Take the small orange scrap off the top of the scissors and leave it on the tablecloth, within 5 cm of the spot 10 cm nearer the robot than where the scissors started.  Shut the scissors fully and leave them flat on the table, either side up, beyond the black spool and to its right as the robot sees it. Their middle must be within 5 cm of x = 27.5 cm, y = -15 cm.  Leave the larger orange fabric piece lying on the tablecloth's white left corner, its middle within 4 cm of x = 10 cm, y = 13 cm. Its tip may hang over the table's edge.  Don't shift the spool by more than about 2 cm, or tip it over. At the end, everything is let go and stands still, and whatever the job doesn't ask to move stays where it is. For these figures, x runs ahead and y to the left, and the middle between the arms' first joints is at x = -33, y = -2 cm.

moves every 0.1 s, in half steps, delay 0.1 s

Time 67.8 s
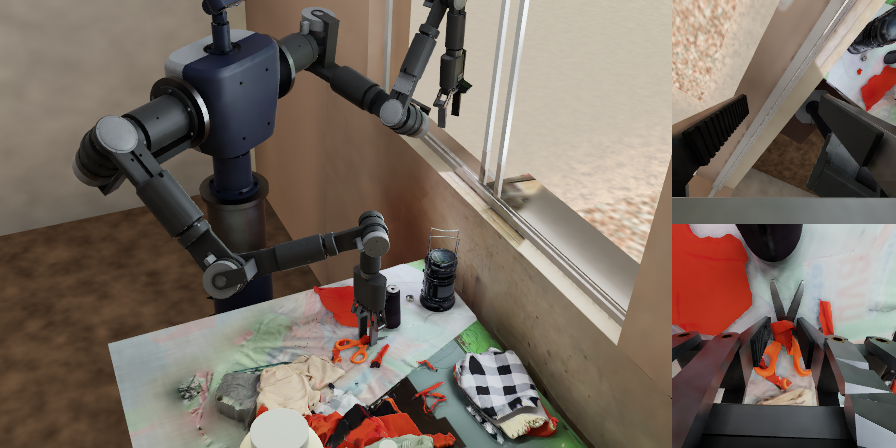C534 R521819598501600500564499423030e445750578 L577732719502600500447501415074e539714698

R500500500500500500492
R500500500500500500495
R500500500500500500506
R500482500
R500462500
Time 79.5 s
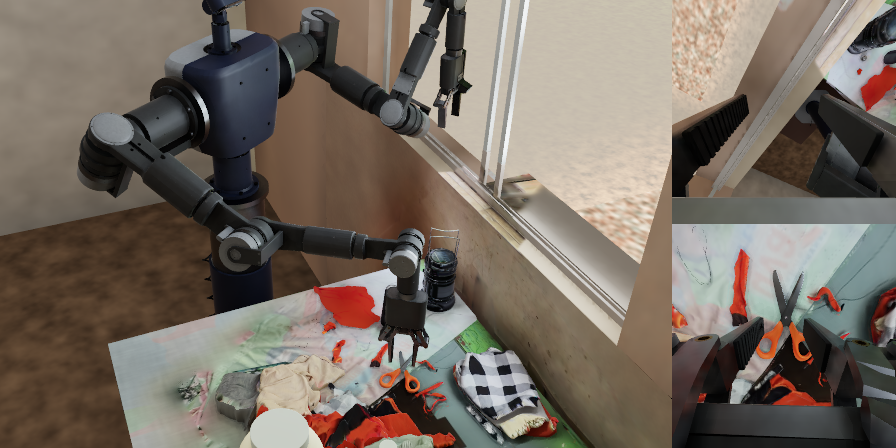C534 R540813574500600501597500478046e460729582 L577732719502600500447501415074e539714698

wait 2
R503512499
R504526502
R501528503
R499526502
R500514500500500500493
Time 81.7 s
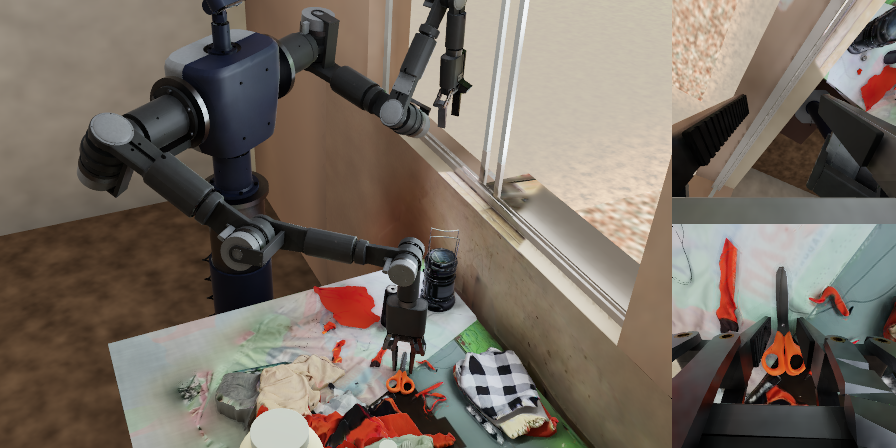C534 R541819574500600500597500478030e460729583 L577732719502600500447501415074e539714698

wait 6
R500480500
R500460500
R489436511500496500500
R479418526498492499500
R458438550499484497500
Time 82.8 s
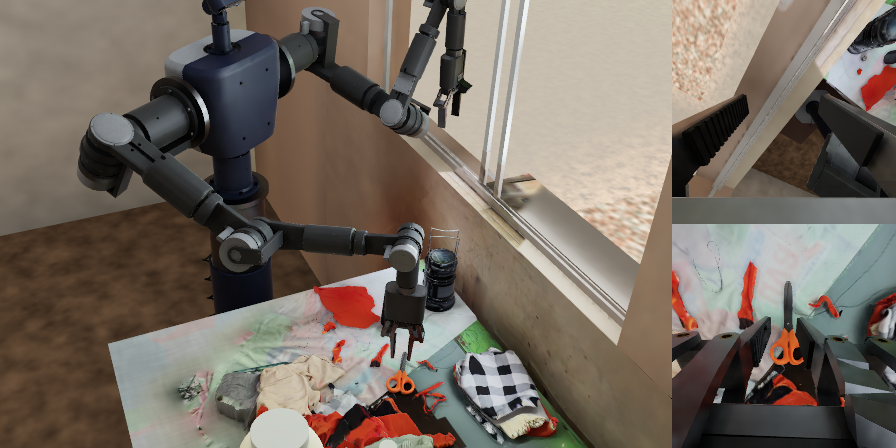C534 R539809577499600501598501479030e459731582 L577732719502600500447501415074e539714698

R435466575498476499500
R427482585498472499500
R427482589500472500500e465550496
R439486596503472499500e477534504
R450488603503468499500
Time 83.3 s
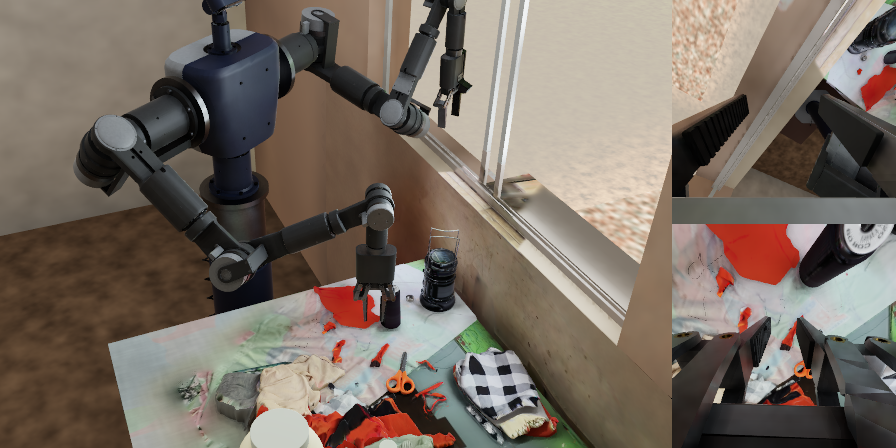C534 R522799599500600501600500502030e450745582 L577732719502600500447501415074e539714698

R479500610510472496500
R504510616521476491500
R520516605523482492500
R528522591519484495500
R523522566514488497500e506496511
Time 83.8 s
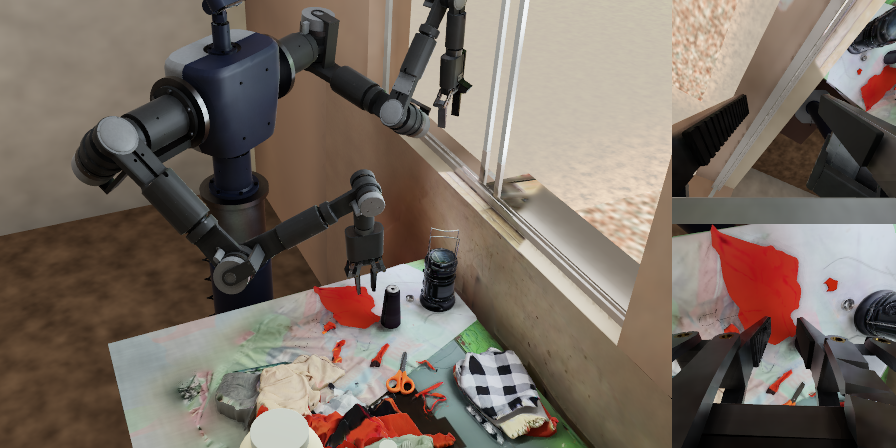C534 R521800626504599515597492524030e448751589 L577732719502600500447501415074e539714698

R513524542509492499500e503496499
R506526517
R503526510
R500516504
R497504501
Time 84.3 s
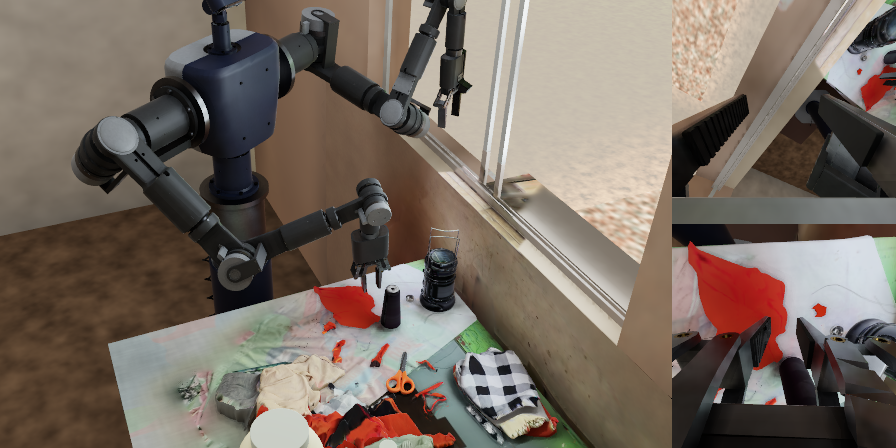C534 R524806634504598521595490528030e449751591 L577732719502600500447501415074e539714698

hold
hold
R503516503
R505532504497498501500
R500538506
R499534508
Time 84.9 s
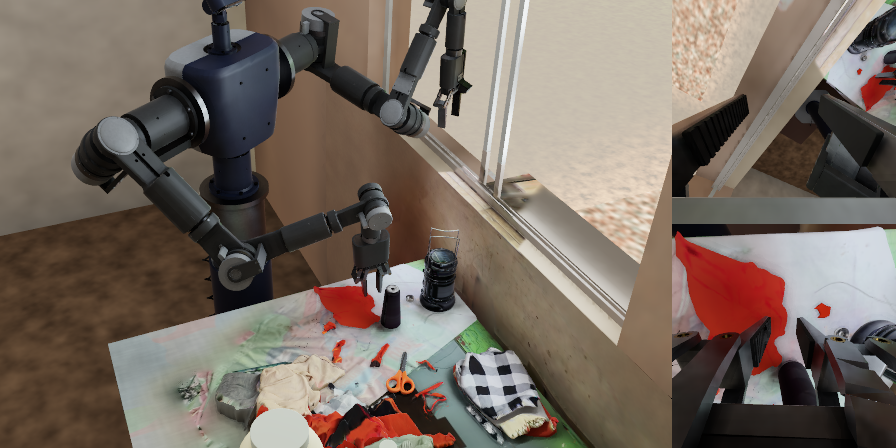C534 R524811635504598520595490529030e448752592 L577732719502600500447501415074e539714698

R500528506e499498493
R500524504e502494490
R499514497499498502469
R498502499499500502469
R500498500500500500481
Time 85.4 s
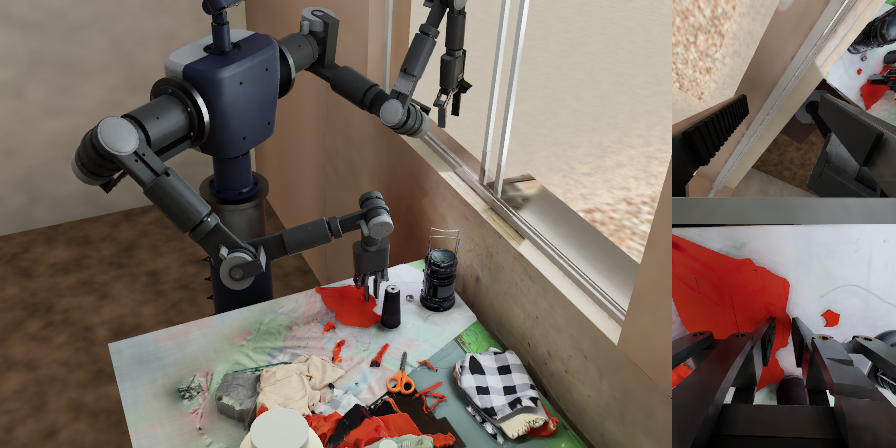C534 R524817637503598521595491530014e448752592 L577732719502600500447501415074e539714698

R500500500500500500492
R501500498500500500492
R500500500500500500492
R500490500
R500478500
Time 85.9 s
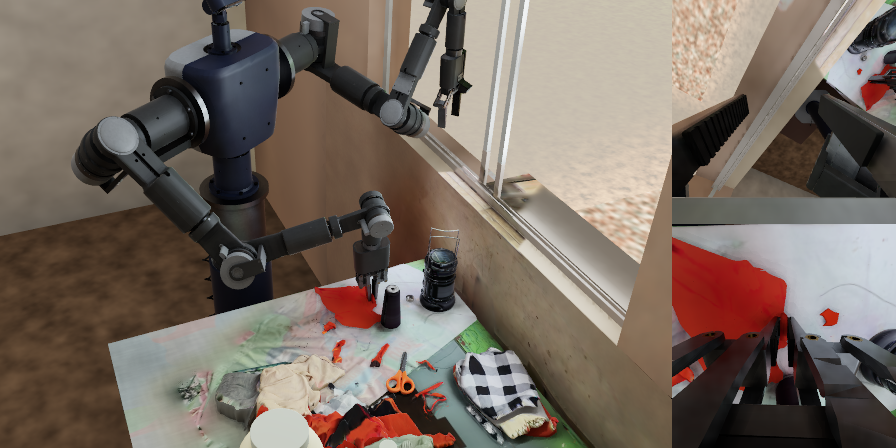C534 R524817637503598520595491530008e448752592 L577732719502600500447501415074e539714698

R502478501
R503480499
R503488499
R502496501e502494490
Re500494489
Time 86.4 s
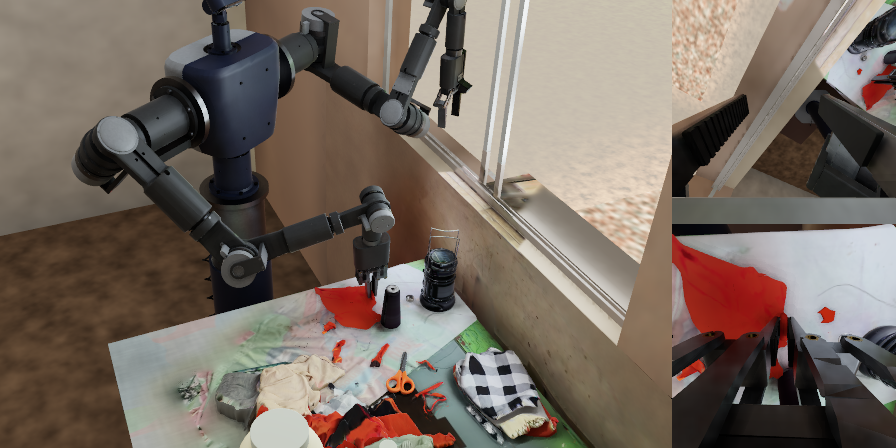C534 R524813637502598520595492529008e449751591 L577732719502600500447501415074e539714698

hold
hold
hold
hold
hold
R506502502500510500492
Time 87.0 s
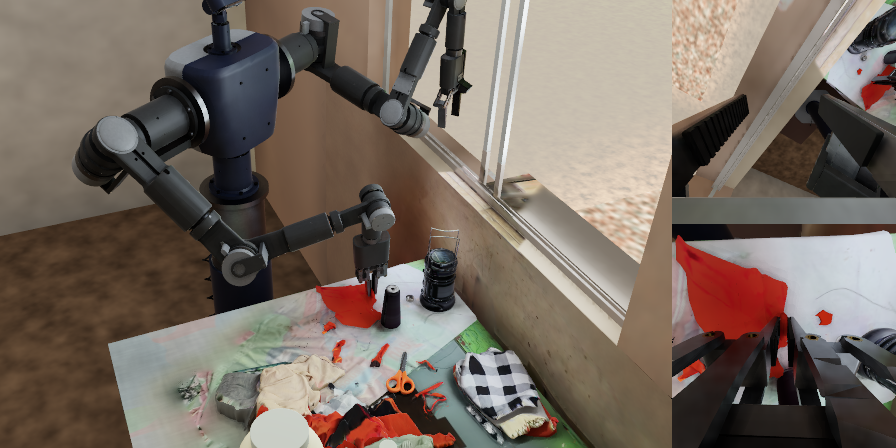C534 R524812637503598520595491530008e450750591 L577732719502600500447501415074e539714698

R510500506500522500492
R516500515502538501492
R524500521502550501492
R527500524502556501492e504502521
R528498527504562502492e504500521
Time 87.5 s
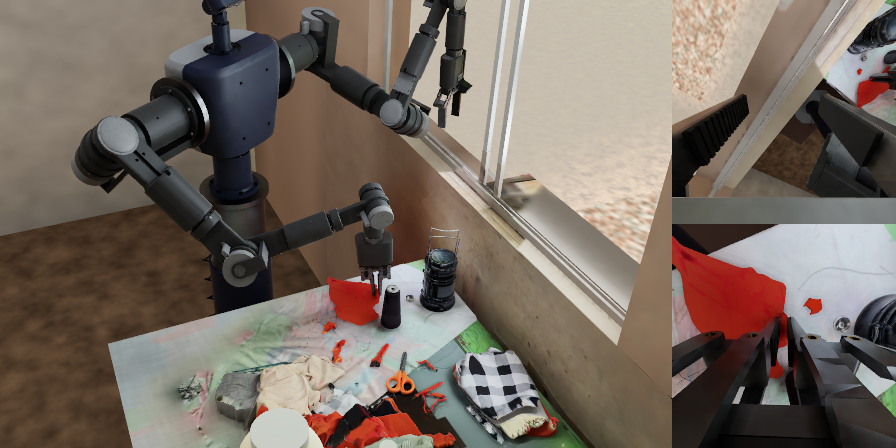C534 R529813638509598518600492494008e449751595 L577732719502600500447501415074e539714698

R527500519502562501492
R528500522502564501492
R524500525504564500492
R525498523504562500492e506496528
R523500522502562501492e513488527
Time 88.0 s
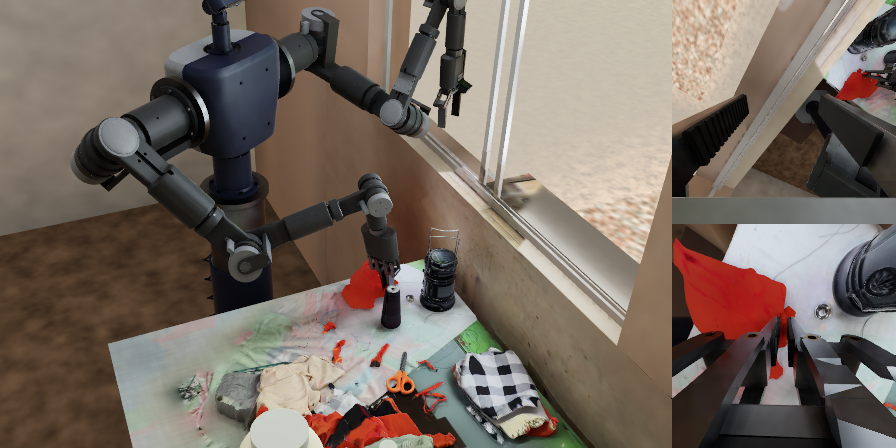C534 R536813643518598512576493436008e450752604 L577732719502600500447501415074e539714698

R526498517500562500492
R527496518503560499492
R527496519503556499492
R519502516503544499492e524466499
R517504507501534498492
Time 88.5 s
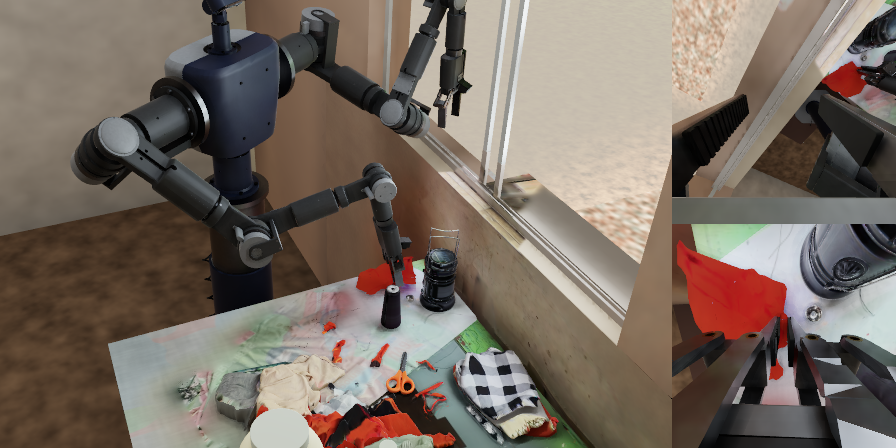C534 R543813648523597502528495404008e453748611 L577732719502600500447501415074e539714698

R512510498498516499492
R506518496e508486490
R502512496
R499504497
hold
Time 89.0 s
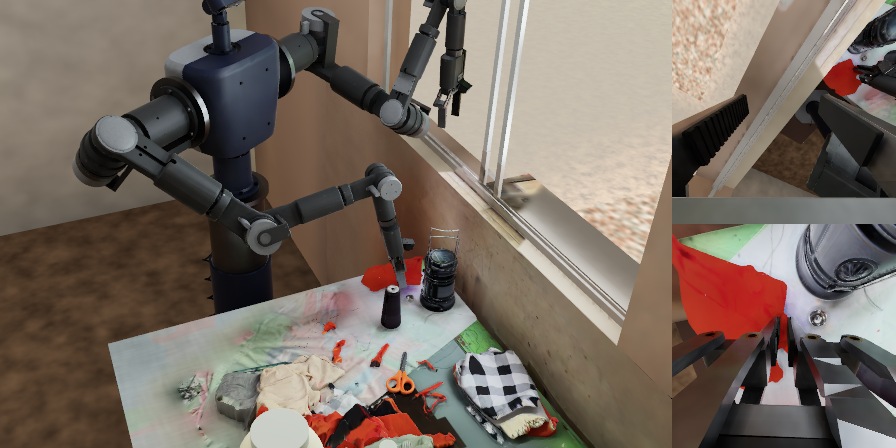C534 R545815649523597499518495402008e457743609 L577732719502600500447501415074e539714698

hold
hold
R500500500500500500516
R500500500500500500516
R500500500500500500514
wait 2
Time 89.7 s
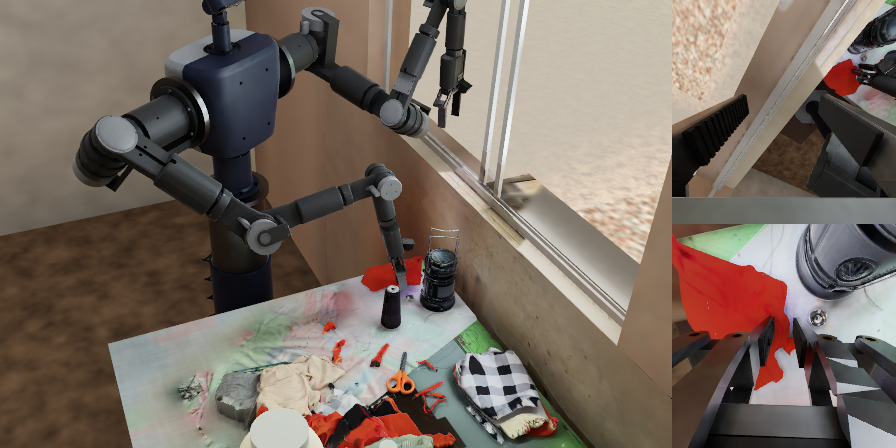C534 R545815649523597499518495402022e457743609 L577732719502600500447501415074e539714698

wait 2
R498480499
R494460498
R478436495500500500510
R459420494500500500510
R448428494499500497519e497496454
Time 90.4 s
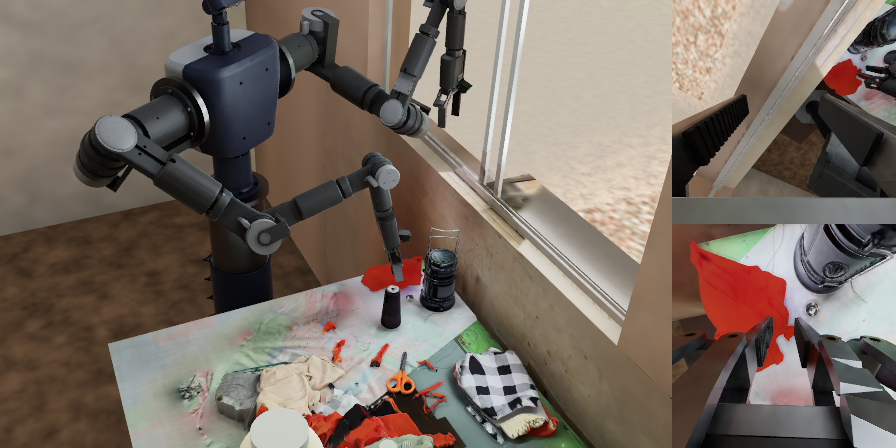C534 R541806648522598499517495402028e457742606 L577732719502600500447501415074e539714698

R442440494499500497514e494498450
R460458488499498497514
R475474492499500497508
R488488497498500499505
Re503492493
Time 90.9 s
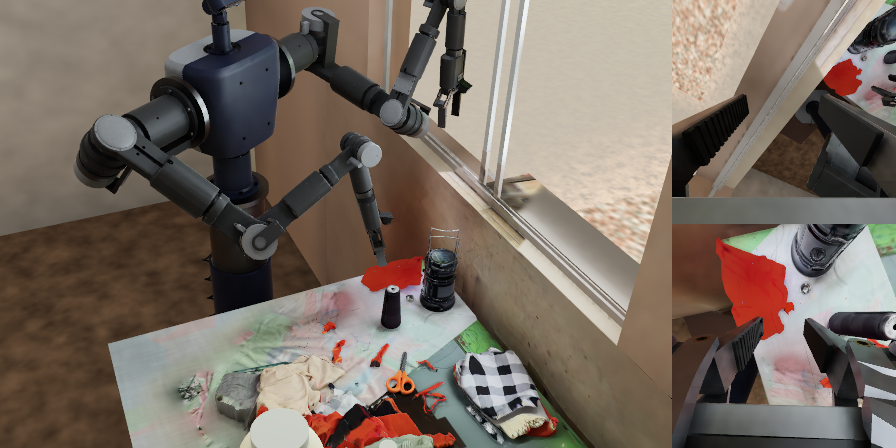C534 R530793647524597498517494402048e456742598 L577732719502600500447501415074e539714698

hold
hold
hold
hold
hold
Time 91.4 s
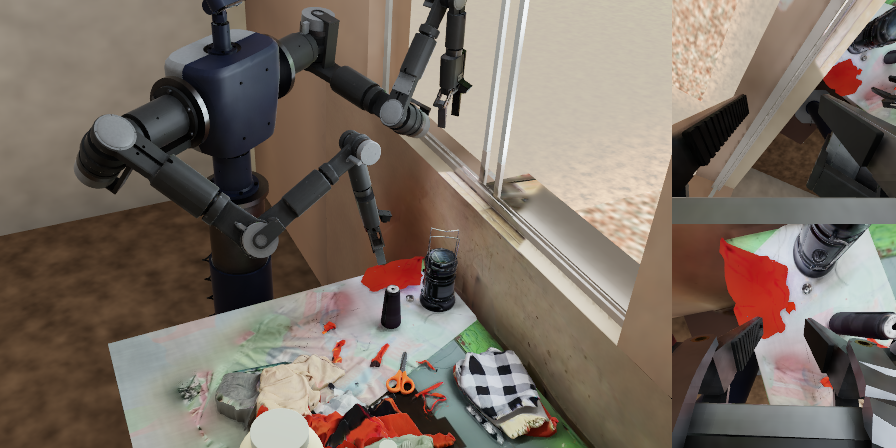C534 R530793648524597499518494402048e456742598 L577732719502600500447501415074e539714698

hold
hold
hold
hold
hold
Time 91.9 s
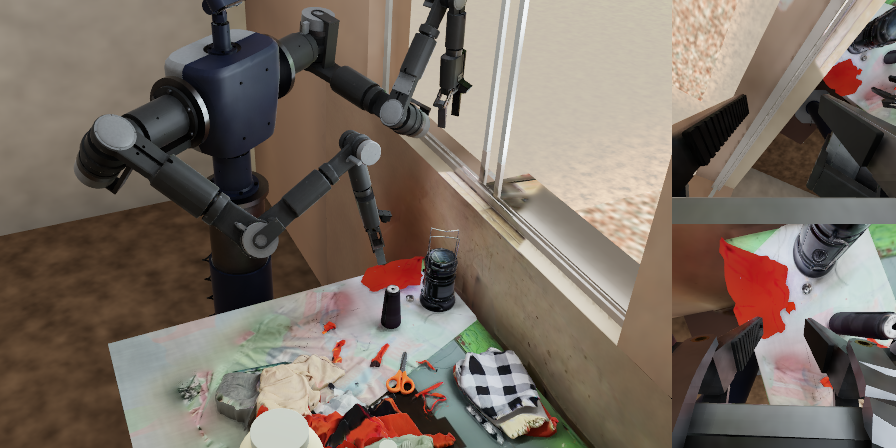C534 R530793648524597499518494402048e456742598 L577732719502600500447501415074e539714698

hold
hold
hold
hold
hold
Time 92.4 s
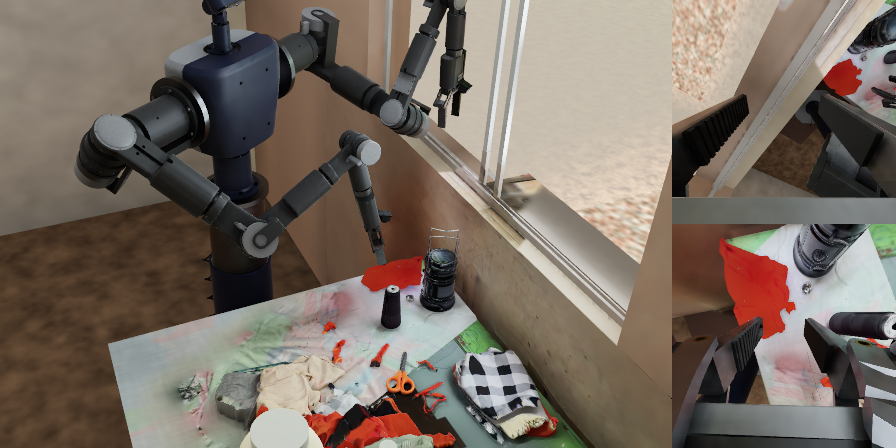C534 R530793648524597499518494402048e456742598 L577732719502600500447501415074e539714698

done
